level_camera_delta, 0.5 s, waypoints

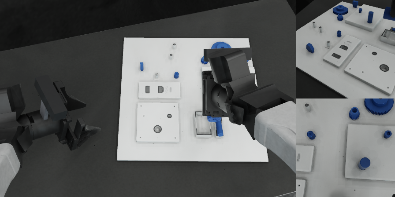R 153 670 301, -5 81 58, 100 3 5, 29. L -149 673 273, 78 41 48, 53 -1 -85, 73. Camera 763, -1 90 44, 100 1 0

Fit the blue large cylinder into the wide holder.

R488522486490507496471 L500500500500500500500
